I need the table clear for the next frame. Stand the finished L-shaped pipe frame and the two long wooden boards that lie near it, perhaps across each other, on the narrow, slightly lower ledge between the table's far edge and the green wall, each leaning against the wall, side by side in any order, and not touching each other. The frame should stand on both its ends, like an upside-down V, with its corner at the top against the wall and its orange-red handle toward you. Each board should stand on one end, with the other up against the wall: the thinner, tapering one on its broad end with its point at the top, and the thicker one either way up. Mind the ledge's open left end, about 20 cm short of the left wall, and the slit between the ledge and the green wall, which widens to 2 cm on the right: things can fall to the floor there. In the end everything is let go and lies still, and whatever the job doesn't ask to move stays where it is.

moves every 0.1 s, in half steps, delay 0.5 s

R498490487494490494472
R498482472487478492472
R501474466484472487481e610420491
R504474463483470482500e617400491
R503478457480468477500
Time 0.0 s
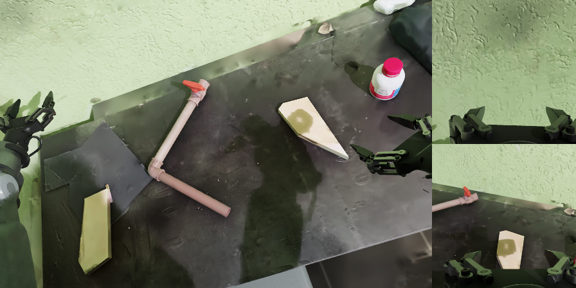C563 R538653320455559567583499556090e536632190 L350648363488524596599499513089e379649208

R499476460480468477500
R494474463483470478500e586398517
R494476466484470477500e582388518
R490486463482468476500
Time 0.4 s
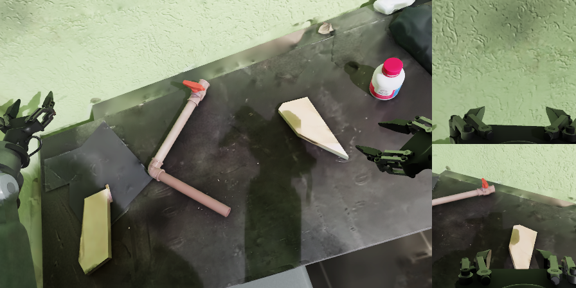C563 R536648313449568552571500570062e549622190 L350648363488524596599499513089e379649208

R485488467483468478500
R482490473486468476500e557396541
R479494476486466476500e549396549
R469504482491466475500
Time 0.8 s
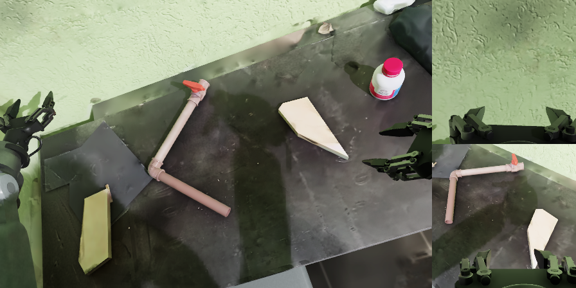C563 R535643305451581532555501583062e566603193 L350648363488524596599499513089e379649208

R462512490495466474500
R452518496496466476500e528438575
R446522502497466478500e527434590
R446530505495466482500
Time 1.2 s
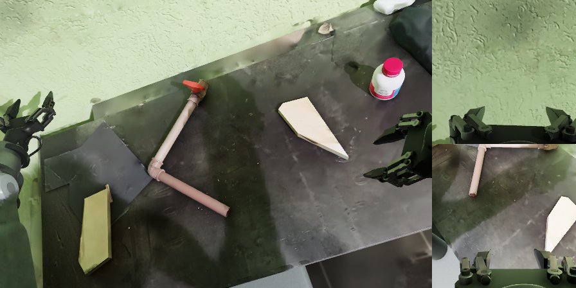C563 R532641299459590513536503593062e577585201 L350648363488524596599499513089e379649208

R446530512494468484500
R446530520494472487500
R445528522496472491500e499474614
R447528526497474492500e492478607
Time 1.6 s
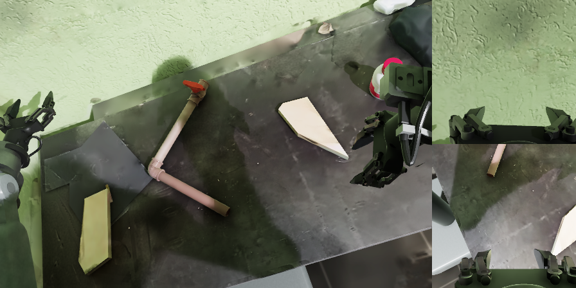C563 R525644299472596504518501598062e583575212 L350648363488524596599499513089e379649208

R448528523496476493500
R447528526497478495500
R447528528498478494500
R448528527498480494500
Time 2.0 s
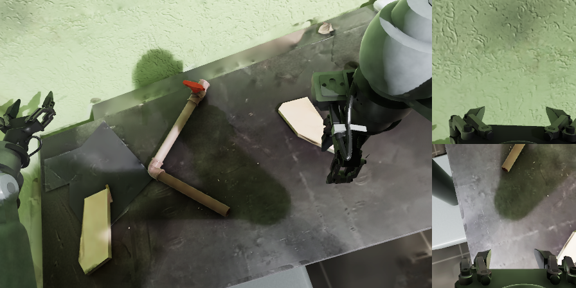C563 R513650303482598496495503600062e585568235 L350648363488524596599499513089e379649208

R447526528498480494500
R447526528499482496500
R447526528499482496500
R448526527499482496500
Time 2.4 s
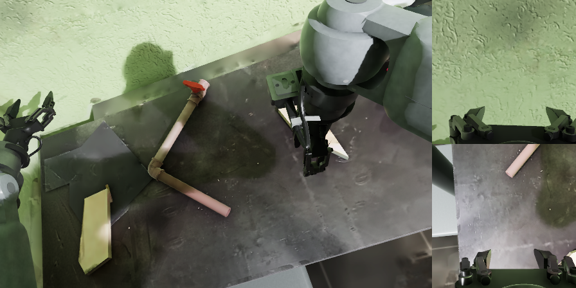C563 R503655308487599492480505598062e581566255 L350648363488524596599499513089e379649208

R447526528499482496500
R447526528499482496500e444486578
R447526528499484496500e442480575
R450520533503484493500
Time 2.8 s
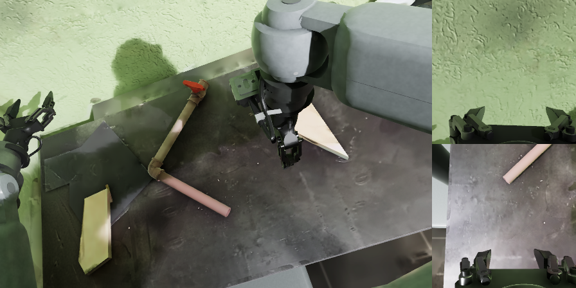C563 R495659313491599491470506595062e575566270 L350648363488524596599499513089e379649208

R449520535504482495500
R446524531502482496500
R447526528501484494500e432486557
R447526528502484496500e430482554
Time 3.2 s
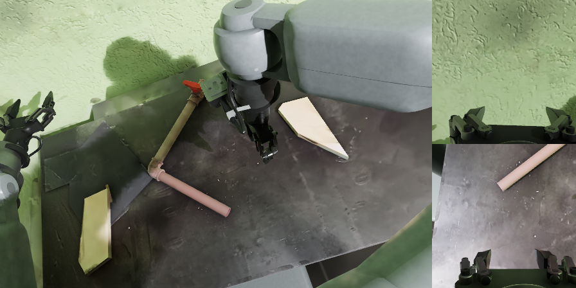C563 R484665319496599489458508590062e565566286 L350648363488524596599499513089e379649208

R449522532504484495500
R449522532504486495500
R448524530504484495500
R448526527505484497500
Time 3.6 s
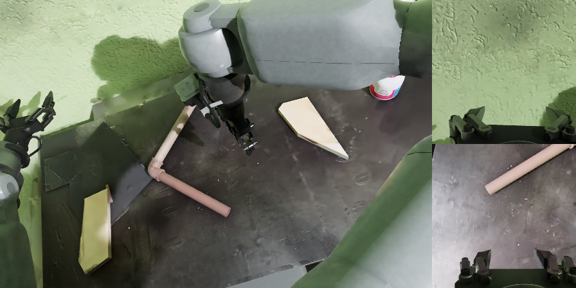C563 R475669325500600490450508586062e554565296 L350648363488524596599499513089e379649208

R448526527505486497500e429492533
R448528527505486497500e427490532
R449524532507484496500
R448522530505484497500
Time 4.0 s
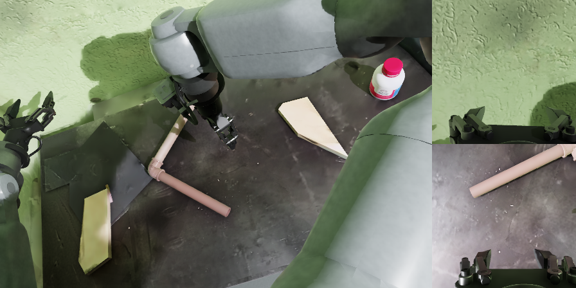C563 R463674332504600493440508580062e540563306 L350648363488524596599499513089e379649208

R447526528505486497500
R447528528508486497500
R447526526506484498500
R449526525506484498500
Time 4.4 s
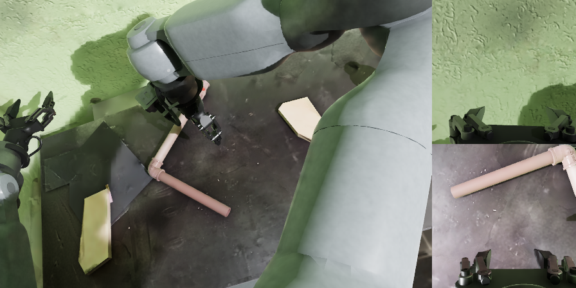C563 R455679337506600497434506574062e528563312 L350648363488524596599499513089e379649208

R450526529508486497500
R447528526508486497500
R446526527506486498500
R468516514503492498500
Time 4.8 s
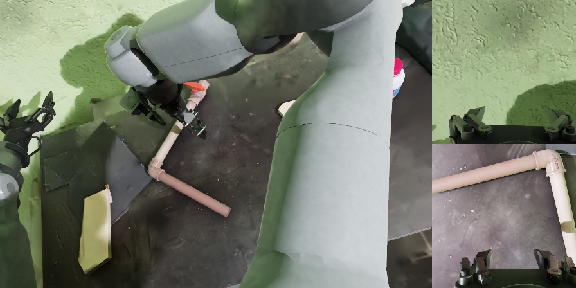C563 R445683343508600502426504567062e516565315 L350648363488524596599499513089e379649208

R473514513504492499500
R469518518504490499500
R468518517504492499500
R481510508504496499500
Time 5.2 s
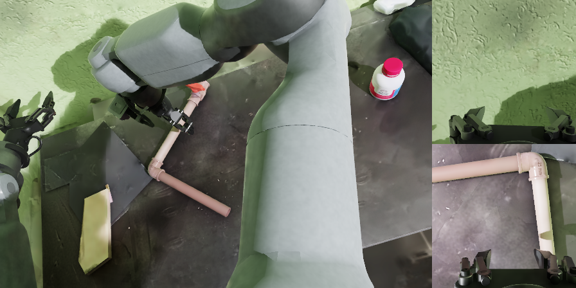C563 R433689350509599508419502559062e504568317 L350648363488524596599499513089e379649208

R486508507502496499500
R485510510502494499500
R484510508504494499500
R486508504
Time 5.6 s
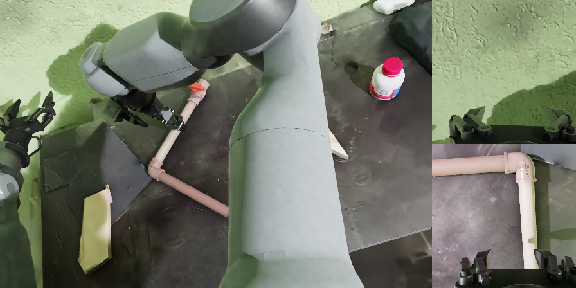C563 R428691353508599512416501554062e497571317 L350648363488524596599499513089e379649208

R491508504
R492506506502498499500e496518498
R492506506e496520498
R488506501500496500500
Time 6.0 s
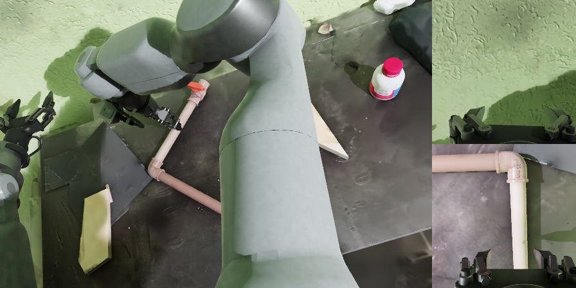C563 R425693355508599514414500551062e493572317 L350648363488524596599499513089e379649208

R491506504
R494504502
hold
hold
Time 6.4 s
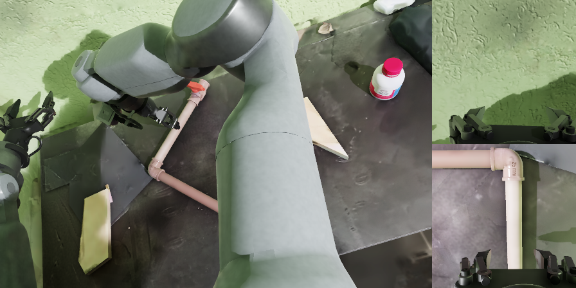C563 R423694356509598516414500550062e492574316 L350648363488524596599499513089e379649208

hold
R501522502
R504540502501502502500
R507540500
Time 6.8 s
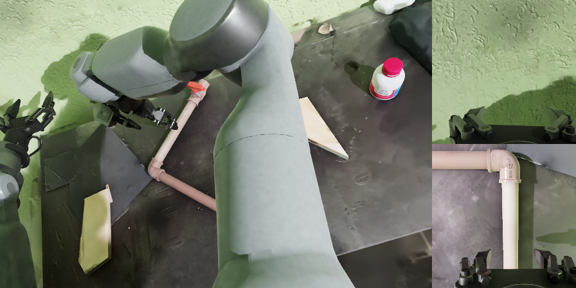C563 R422694356509598516413500549062e490576316 L350648363488524596599499513089e379649208

R507532500
R502526503
R501524502
R503516501e502524496
R503512501e504524495
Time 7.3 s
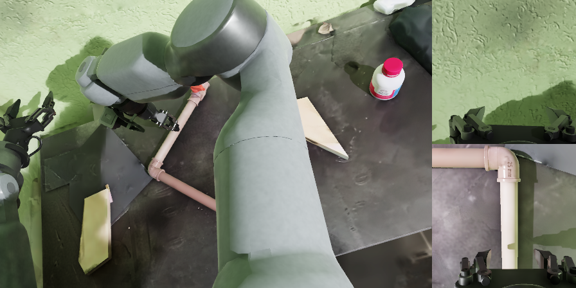C563 R422699357508598516413499550062e490578316 L350648363488524596599499513089e379649208

R501514497
R503512501
R501510502
R498510501
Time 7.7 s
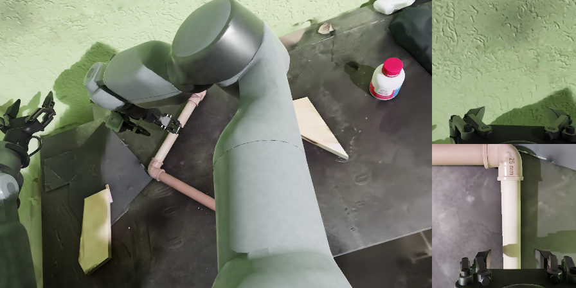C563 R423704358509598517413499549062e489582315 L350648363488524596599499513089e379649208

R498510501
R501510502
R501506502e502516496
Re503514498
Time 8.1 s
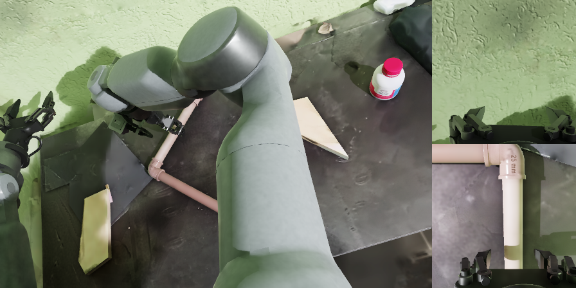C563 R423706358508598516413499550062e489584314 L350648363488524596599499513089e379649208

hold
hold
hold
R501500502500500500460
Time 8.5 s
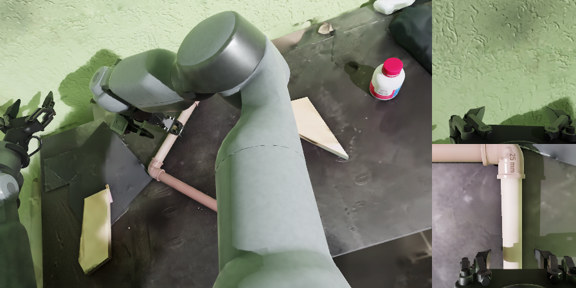C563 R423708358508598517413499550062e489586314 L350648363488524596599499513089e379649208

R500500500500500500460
R500498500500500500460
R500500500500500500468
R500500500500500500475
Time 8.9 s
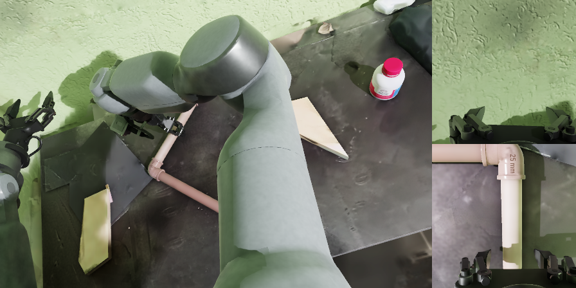C563 R423708358508598516413499550062e489587314 L350648363488524596599499513089e379649208

R499500498500500500475
R499500498500500500475
hold
hold
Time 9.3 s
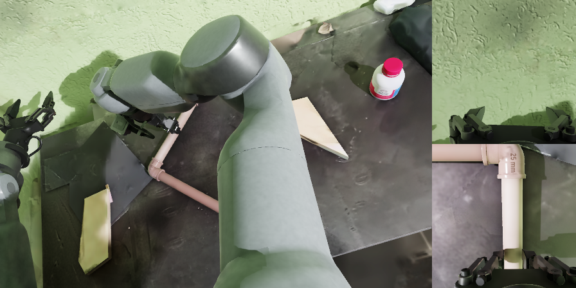C563 R423708358508598516413499550025e490587314 L350648363488524596599499513089e379649208

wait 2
R500480500
R500458500
R505444518501508509490
R512444535501516516490
R525452548500526522490
R527456552501530526490
R528462553502532525490
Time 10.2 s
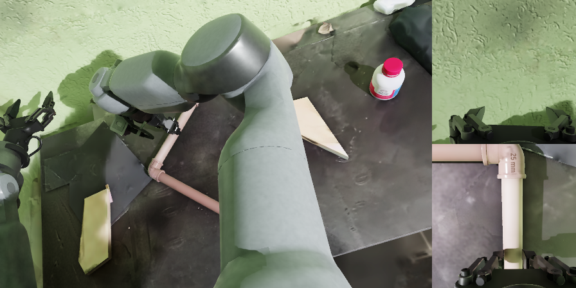C563 R423705357509598516413500550025e492585314 L350648363488524596599499513089e379649208

R529466550502532525490
R525470548505532526490
R528474546505532526490
R528476542507530524490
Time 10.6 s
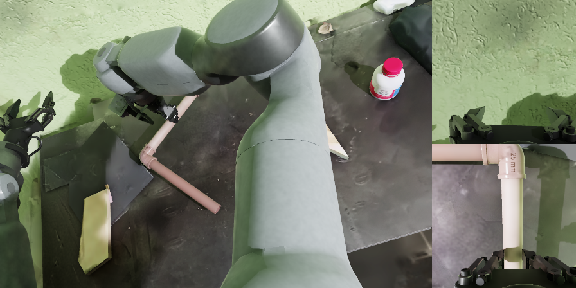C563 R426696364496599515423488562025e502582315 L350648363488524596599499513089e379649208

R528476542508532523490
R526478538508530523490
R524478539509530525490
R526478538511530524490
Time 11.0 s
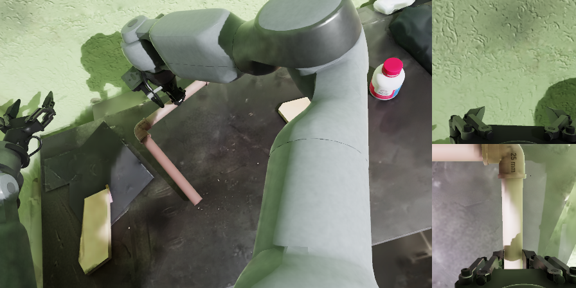C563 R430689374483596521442473577025e516583313 L350648363488524596599499513089e379649208

R526480535513530523490
R523482535516528523490
R523482535516528523490
R526484531516528520490
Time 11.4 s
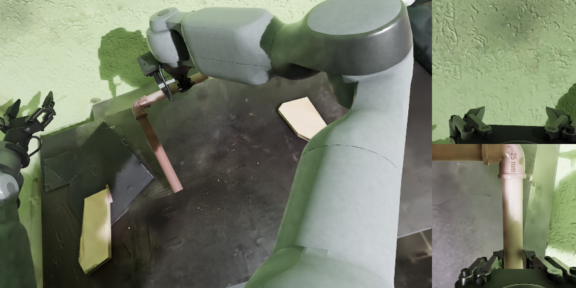C563 R434684382472590533467459585025e527586309 L350648363488524596599499513089e379649208

R523484530519528521490
R519486528519526521490
R521490527521526520490
R520490530522526519490
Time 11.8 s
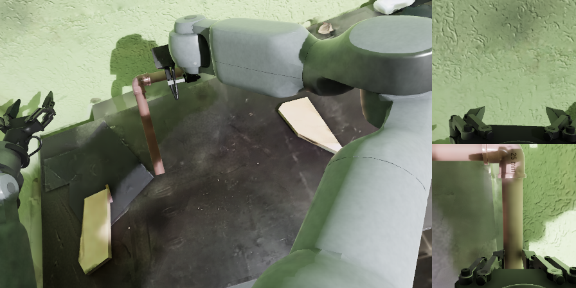C563 R438679391466581549493446584025e536592303 L350648363488524596599499513089e379649208

R518494527521524520490e499532481
R513494527522524519490e491532487
R513494530524524515490
R512500528524524515490
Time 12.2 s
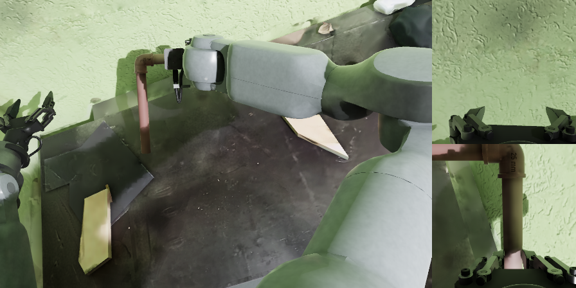C563 R442675399467566568518434573025e540599298 L350648363488524596599499513089e379649208

R510504529526524517490
R508512530524522515490
R505518528522520512490
R500514522516514509490
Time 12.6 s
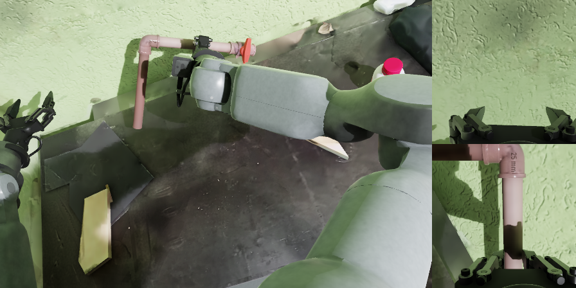C563 R447672406474549583538426555025e539607293 L350648363488524596599499513089e379649208

R494518513506506506490e468510507
R494514513e479498512
R497510514
R496504512
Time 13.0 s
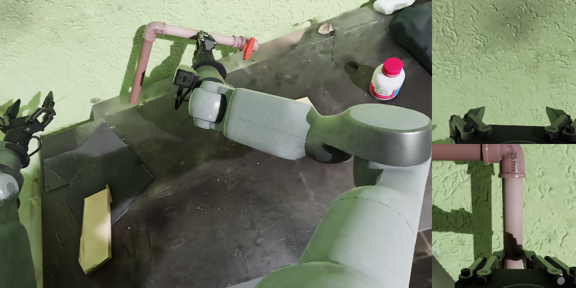C563 R450672412483532593552422536025e533616291 L350648363488524596599499513089e379649208

R494506509
R494504509
R496504508503500501490
R496502508
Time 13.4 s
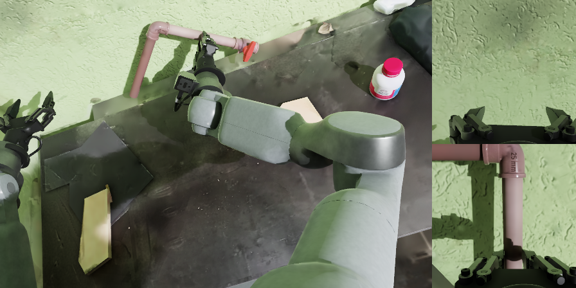C563 R450676415487527595556423530025e527620291 L350648363488524596599499513089e379649208

R496504508
R496500505
R497496502
R497494502
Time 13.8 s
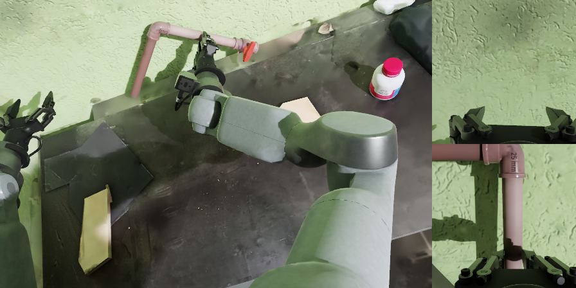C563 R450678417487527595556423530025e525620291 L350648363488524596599499513089e379649208

R497494502
R497494502
R497494502
R497494502
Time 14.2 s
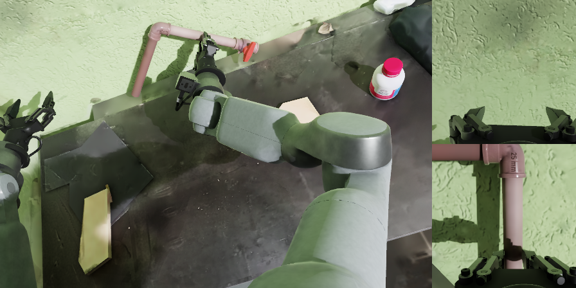C563 R450679417487527595556423529025e524620292 L350648363488524596599499513089e379649208

hold
hold
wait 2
R500504500
R500508500
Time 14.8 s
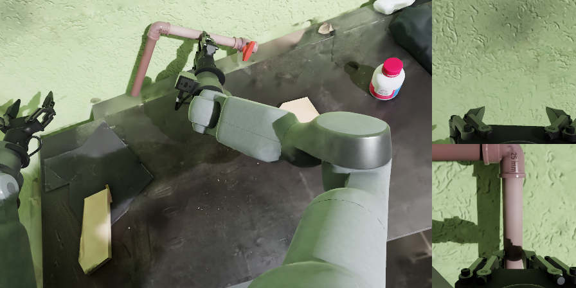C563 R449679418487526596556422529025e523620292 L350648363488524596599499513089e379649208

R500512500
R500514500
R500514500
R500514500
R499514498
R499514498
